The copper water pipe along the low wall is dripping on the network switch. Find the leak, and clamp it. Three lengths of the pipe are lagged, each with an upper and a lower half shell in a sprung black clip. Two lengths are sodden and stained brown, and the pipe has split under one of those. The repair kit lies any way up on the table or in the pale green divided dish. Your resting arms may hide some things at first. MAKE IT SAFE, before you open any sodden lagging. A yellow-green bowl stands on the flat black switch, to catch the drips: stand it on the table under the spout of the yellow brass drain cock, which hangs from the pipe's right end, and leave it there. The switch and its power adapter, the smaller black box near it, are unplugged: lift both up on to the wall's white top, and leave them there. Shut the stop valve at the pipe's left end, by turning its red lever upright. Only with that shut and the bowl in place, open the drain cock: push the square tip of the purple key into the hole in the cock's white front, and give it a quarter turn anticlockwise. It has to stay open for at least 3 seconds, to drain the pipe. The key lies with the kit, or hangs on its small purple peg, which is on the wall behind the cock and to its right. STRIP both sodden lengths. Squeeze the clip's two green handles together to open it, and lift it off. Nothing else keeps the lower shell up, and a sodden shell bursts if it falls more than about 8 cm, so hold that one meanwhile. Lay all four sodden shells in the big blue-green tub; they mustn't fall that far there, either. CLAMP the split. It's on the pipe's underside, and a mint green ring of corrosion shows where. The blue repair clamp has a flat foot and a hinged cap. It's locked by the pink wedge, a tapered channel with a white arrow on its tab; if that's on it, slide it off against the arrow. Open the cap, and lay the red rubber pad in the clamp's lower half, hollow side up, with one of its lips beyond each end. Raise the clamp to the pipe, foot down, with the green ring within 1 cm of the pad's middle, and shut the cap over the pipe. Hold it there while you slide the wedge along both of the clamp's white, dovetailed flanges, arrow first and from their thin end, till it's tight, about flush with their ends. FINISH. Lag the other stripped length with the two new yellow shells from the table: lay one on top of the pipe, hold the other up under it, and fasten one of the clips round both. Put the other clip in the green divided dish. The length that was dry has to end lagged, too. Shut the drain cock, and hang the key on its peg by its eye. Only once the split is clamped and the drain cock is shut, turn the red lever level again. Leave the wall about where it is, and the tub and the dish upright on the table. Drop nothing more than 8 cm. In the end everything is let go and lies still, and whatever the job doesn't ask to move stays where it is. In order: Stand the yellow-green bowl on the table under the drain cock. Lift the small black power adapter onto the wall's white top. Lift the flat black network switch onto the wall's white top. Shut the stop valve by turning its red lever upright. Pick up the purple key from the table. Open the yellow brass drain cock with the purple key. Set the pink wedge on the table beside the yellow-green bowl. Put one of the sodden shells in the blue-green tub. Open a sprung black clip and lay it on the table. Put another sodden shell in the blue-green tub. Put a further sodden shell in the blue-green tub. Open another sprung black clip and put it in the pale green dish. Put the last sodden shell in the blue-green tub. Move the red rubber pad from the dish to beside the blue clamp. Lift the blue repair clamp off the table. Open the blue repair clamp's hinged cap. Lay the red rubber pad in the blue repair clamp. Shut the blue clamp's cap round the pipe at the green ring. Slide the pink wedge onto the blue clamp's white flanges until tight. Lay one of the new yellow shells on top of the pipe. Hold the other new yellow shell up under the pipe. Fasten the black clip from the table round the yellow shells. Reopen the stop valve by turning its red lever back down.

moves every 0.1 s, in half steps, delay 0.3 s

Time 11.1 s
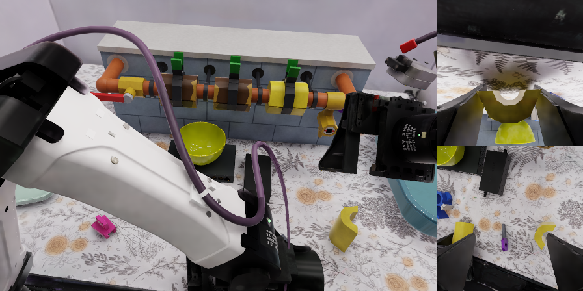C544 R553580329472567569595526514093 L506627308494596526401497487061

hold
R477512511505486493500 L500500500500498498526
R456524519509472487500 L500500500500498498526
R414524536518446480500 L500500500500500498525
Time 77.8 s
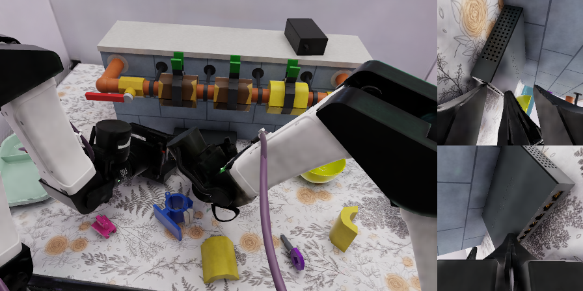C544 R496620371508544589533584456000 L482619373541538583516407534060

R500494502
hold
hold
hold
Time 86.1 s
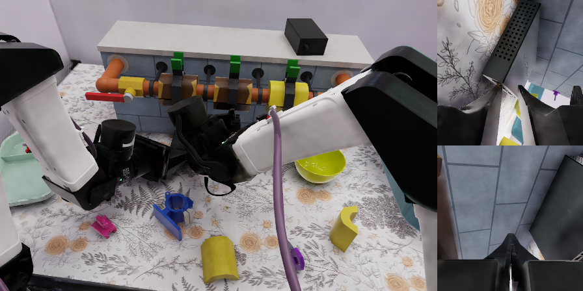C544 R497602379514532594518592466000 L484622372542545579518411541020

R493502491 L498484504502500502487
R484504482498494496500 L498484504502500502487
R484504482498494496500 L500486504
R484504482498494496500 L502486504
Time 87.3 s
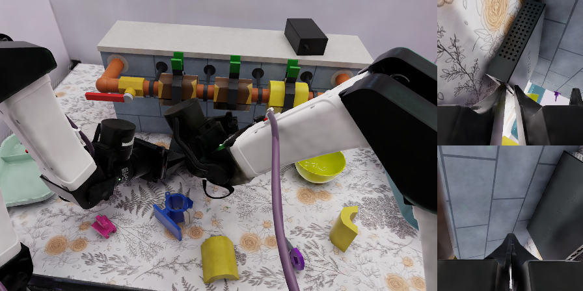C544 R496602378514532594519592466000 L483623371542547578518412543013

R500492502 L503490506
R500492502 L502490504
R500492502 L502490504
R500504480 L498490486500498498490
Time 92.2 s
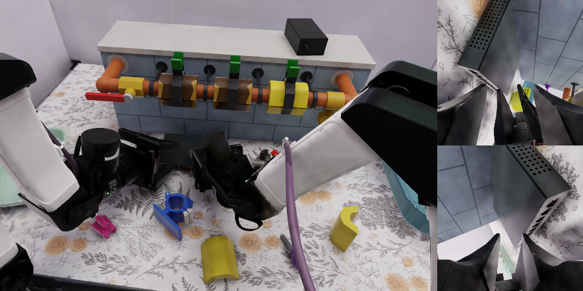C544 R493618365482547586508588454029 L479616365539535585516407532061

R513560470484490480500
R513560470484492480500
R513562470484492480500
R513562470484492480500
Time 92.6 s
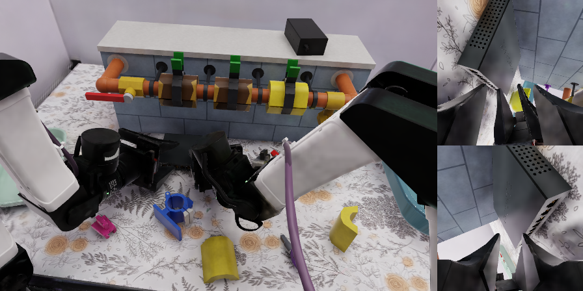C544 R493618365482547586508588454029 L479616365539535585516407532061

R513560472484492480500
R513560472484492480500
R513560472484492480500
R513560470484492480500
R513560470484492480500
R513560470484492480500
R500500500500500500500
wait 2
R500504496
R504498485498498496500
R509490473495498494500
R511492471493494493500
R517496472489490491500
R499464490496488502500
R493456495498486504500
R492470499502490504500
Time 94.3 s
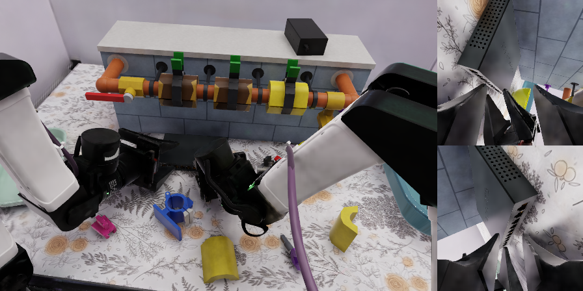C544 R496623361483554582515584448031 L479616365539535585516407532061

R490482503505494506500
R491488505507496505500
R491494505507498505500
R491500505506498503500
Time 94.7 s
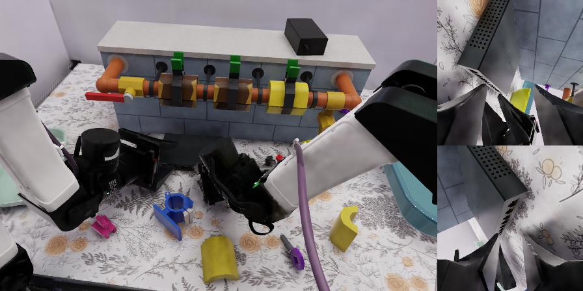C544 R496624359479558579519581445031 L479616365539535585516407532061

R493506505506498503500
R491496505506500501500
R487484508506500501500
R491482505
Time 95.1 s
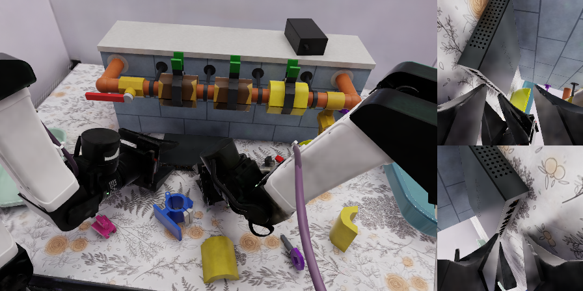C544 R495624360477556580518583447031 L479616365539535585516407532061

R493484509
R495484509
R495484509
R493484509
R493484509
R493484509
R495484509
R497484506
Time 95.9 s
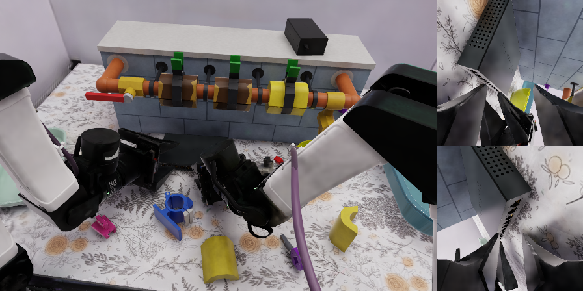C544 R495624360476555580517584448030 L479616365539535585516406532061

R497488506
R496486504
R498488504
R498488504
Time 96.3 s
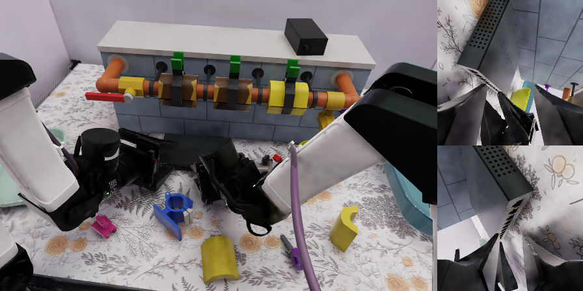C544 R494624360477555580518583448030 L479616365539535585516406532061

R498488504
R498488504
R498488504
R498488504
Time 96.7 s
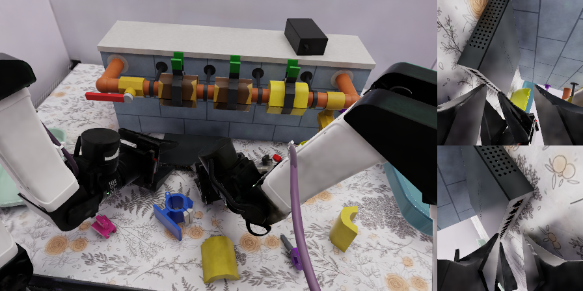C544 R494624360477555580519583448031 L479616365539535585516406532061

R496490504
R496490504
R496490504
R496490504
R496490504
R496490504
R496490504
R496490502
R496490502
R496492502
R496492502
R496492502
R496492502
R494484517503500506500 L492504501498502498500
R491476529505502509500 L482508500
R492474535505502509500 L476510499
R492476537505502509500 L471514497498502496500
R496484535503500506500 L484510498
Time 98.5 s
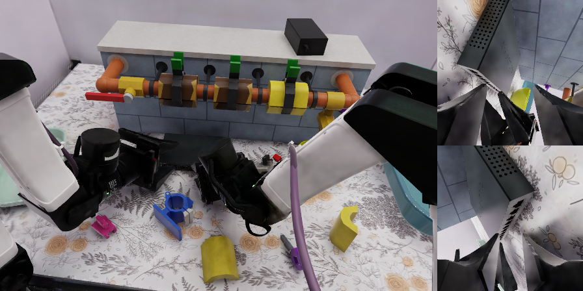C544 R494624361478555581519583448031 L479616365539535585516407532061

R495492531 L494508499
R495496529500498504500 L502506498
R495500531 L502506498
R495502531 L500508500
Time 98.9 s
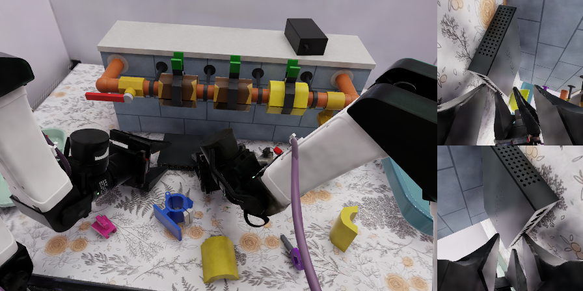C544 R494620365478552583514585450031 L475616366539536585514407533061

R496502533502498502500 L498508500
R498502532 L498510500
R497502530 L498506500
R500502532500498502500
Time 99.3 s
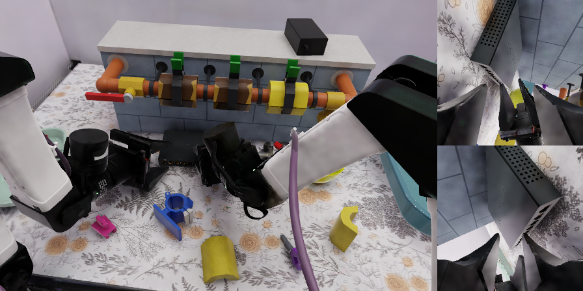C544 R495619369478551583513586451031 L476616365541535584513406533061

R502500538502502502500
R509508529500502500500
R515514522
R515514522
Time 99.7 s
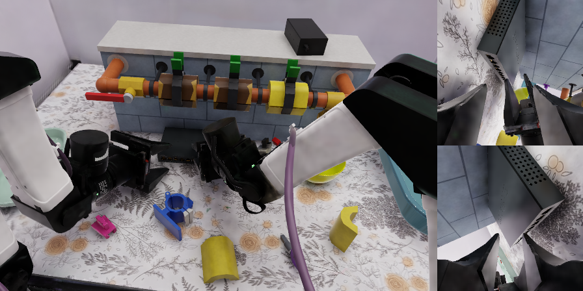C544 R494618371477551583513586451031 L476617365541536584514407533061

R515514522
R515514522
R515514522
R515514522
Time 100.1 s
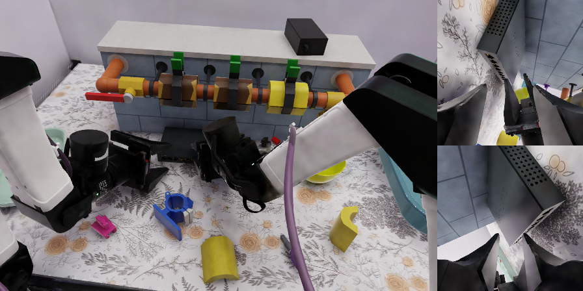C544 R494618371476551583514586451031 L476617365541536584514407533061

R514512520
R514508520502506498500
R515508522502506498500
R515508522502506498500
R515508522502506498500
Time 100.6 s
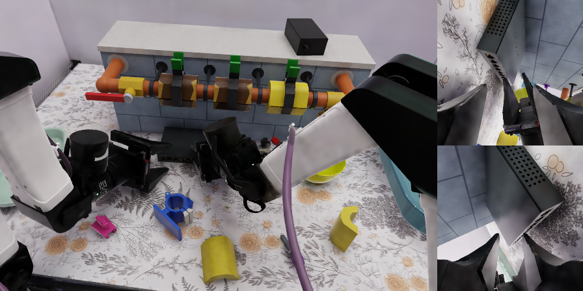C544 R493619371475551582514586451031 L476617365541536584514407533061

R514508520502506498500
R515508522502506498500
R515508522502506498500
R515508522502506498500
R514508520502506498500
R512510513500504498500
R508512503
R506514495498502498500
R503518488498500498500
R503524488
R502530486
R503530488
R503530488
R503526488
R505524487
R505524487
R505524487
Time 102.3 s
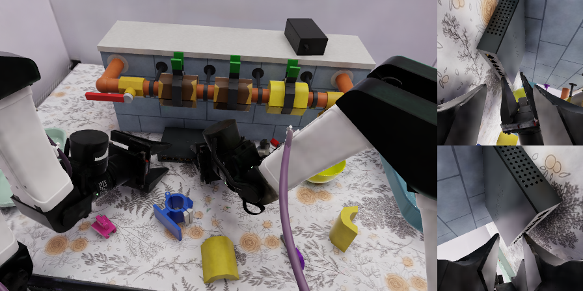C544 R493620371475551582514586451031 L476617365541536584514407533061

R505522487
R505518489
R501508494
R498498496
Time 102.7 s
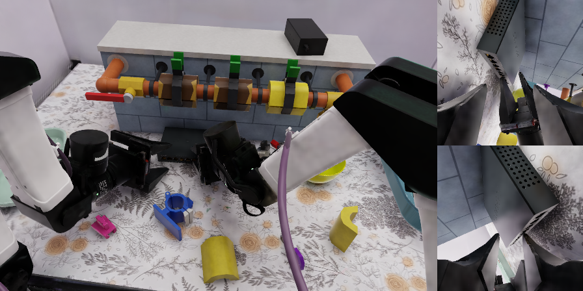C544 R494621371476551583514586451031 L476617365541536584514407533061

R496498496
R496498496
R498498496
R498498496
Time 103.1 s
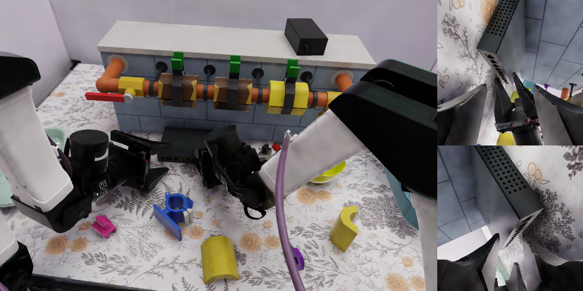C544 R495623370477552582515585450031 L476617365541536584514407533061

R498498496
R498498496
R498498498
hold
R505498509
R508498517500502500500
R513496527500506500500
R514496533502506498500
R514496531502506498500
R509494527
R503494524
R503494524
R503494524
R503494524
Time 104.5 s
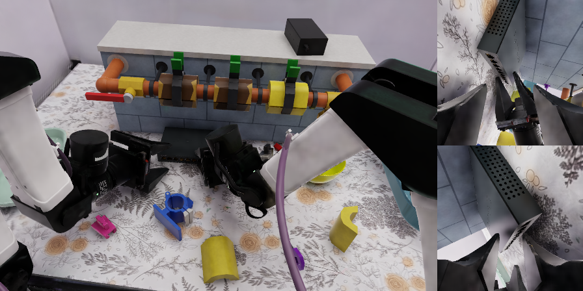C544 R496624371478552582514585449031 L476617365541536584514407533061

R503494524
R505492522
R505492522504504502500
R505492522504504502500
R505492522504504502500
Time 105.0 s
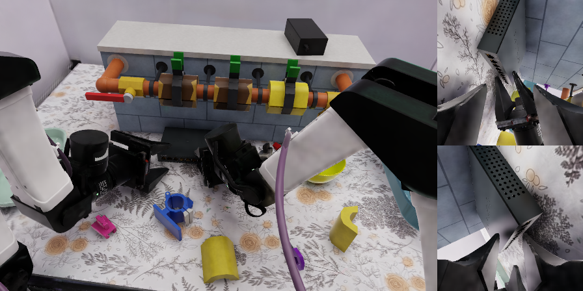C544 R495624371478554581515584449031 L476617365541536584514407533061

R505492522504504502500
R505492522504504502500
R505490522506504503468
R506492521506504503468
R505488524506506503473
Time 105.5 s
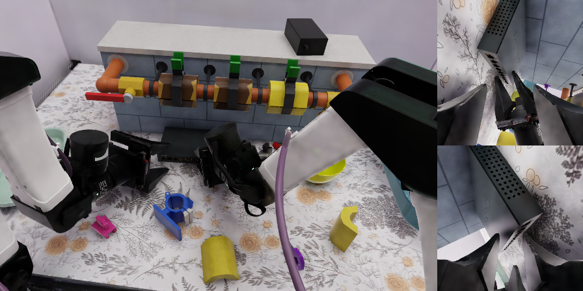C544 R495624371478554581516584448031 L476617365541536584514407533061

R510484519506506503473
R510484517506506503473
R508484517506506503490
R508486517506506503490
R508486517506506503490
R508486517506506503490
R508484517506506503490
R508486517506506503490
R508486517506506503490
R508486517506506503490
R508484517506506503490
R508484517506506503490
R508486517506506503490
R508486517506504503490
R508484517506506503490
R508480515506506503490
R508474515504506504490
R508468515504506504490
R508462513502506504490
R510458513
R508454513502504502476
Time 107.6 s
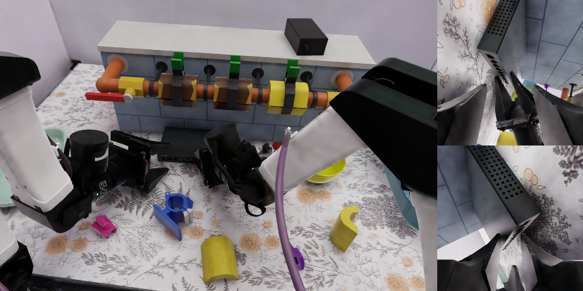C544 R495624371478555581516584448027 L476617365541536584514407533061

R510456515502504500486
R510450513502504500486
R510446513502504502486
R509442511502504502490
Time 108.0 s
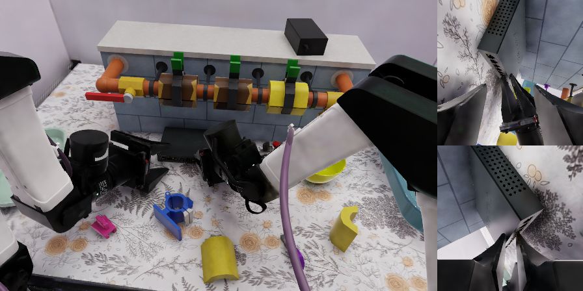C544 R495623370478556580515583446015 L476617365541536584514407533061

R509438511
R507434511504504504490
R505432511504504504490
R503428512505504506490
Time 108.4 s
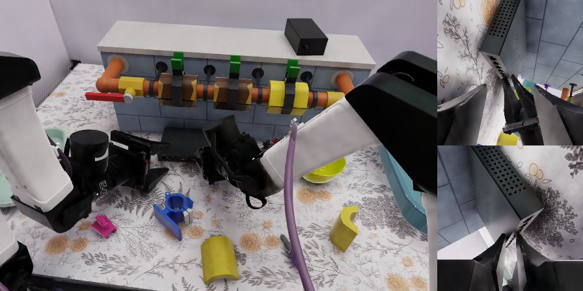C544 R495622370478559578516581444015 L476617365541536584514407533061

R501432512507504507490
R502436514509504507490
R500438514511504509490
R498438514511504509490
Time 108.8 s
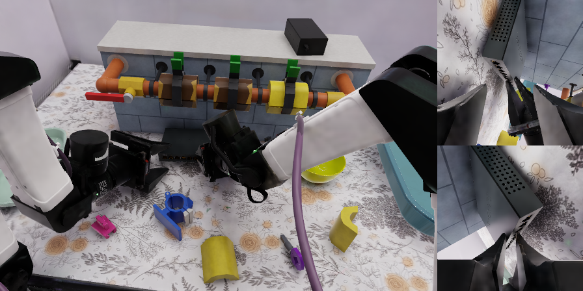C544 R496620370480561576517579441014 L476617365541536584514407533061

R498440514511504509490
R498438516511504509490
R496442517511504509490
R494448517511504511490
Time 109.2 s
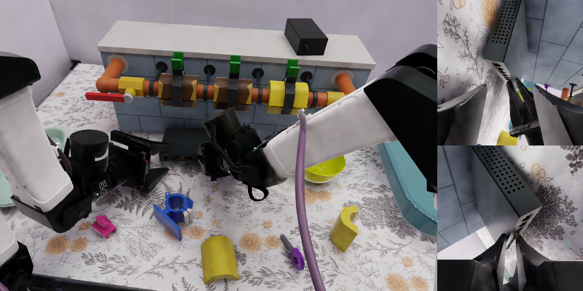C544 R497620370480562576518578440014 L476617365541536584514407533061

R492458519511504509490
R492466519511502509490
R492470519511502507490
R492472517511502507490
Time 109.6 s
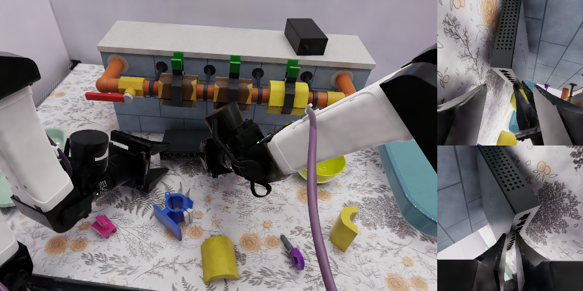C544 R497617369480562576517578440012 L476617365541536584514407533061

R492472517511502507490
R494474517511502507490
R496476515509502507490
R497480512509502505490
R499484510506502503490
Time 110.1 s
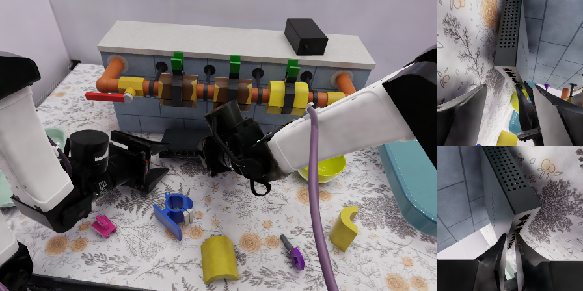C544 R497616369480562576517579441012 L476617365541536584514407533061

R501490508
R503494506
R505496506
R505498506
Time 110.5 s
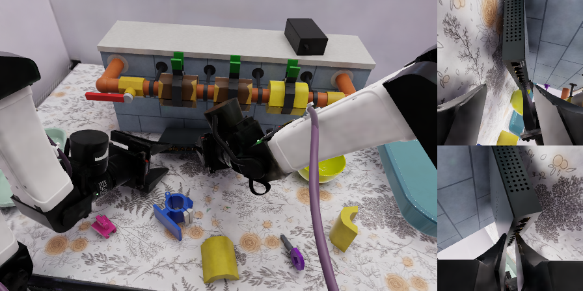C544 R496614370478559578515581443012 L476617365541536584514407533061

R504500504
R504500504
R504500504
R504500504
R504500504
R504500504
R504500504
R504500504
R504500504
R504500504 L504484516499496494500
R504500504 L507468529499494488500
R504500504 L508464535496492484500
R504500504 L509464539496492482500
